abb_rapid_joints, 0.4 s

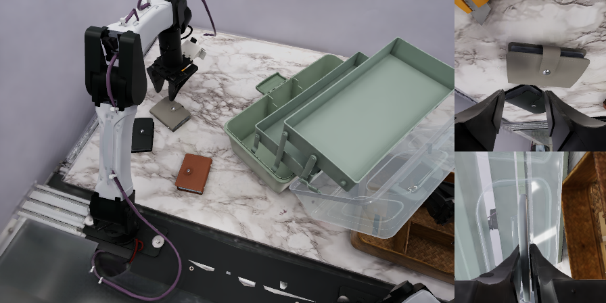R joints -41 64 18 17 -68 59, 265 -311 149, 86 48 -18, -12 -16 -98, 7. L joints 4 131 117 -79 -2 23, 399 356 72, -5 5 -100, -33 -94 -3, 46. Camera -119 0 714, 49 16 -85, 30 -95 -1
T_ROB_R: MoveAbsJ [-40.5,63.8,17.8,17.4,-67.5,58.8], vmax, fine, tool0;
T_ROB_R: g_MoveTo 7.4;
T_ROB_L: MoveAbsJ [3.6,130.9,117.5,-79.0,-2.0,22.8], vmax, fine, tool0;
T_ROB_L: g_MoveTo 46.1;

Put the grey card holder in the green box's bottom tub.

T_ROB_R: MoveAbsJ [-41.8,62.4,17.6,17.7,-67.7,60.4], vmax, fine, tool0;
T_ROB_R: g_MoveTo 0.0;
T_ROB_L: MoveAbsJ [1.8,129.9,118.5,-78.9,0.9,24.7], vmax, fine, tool0;
T_ROB_L: g_MoveTo 46.4;
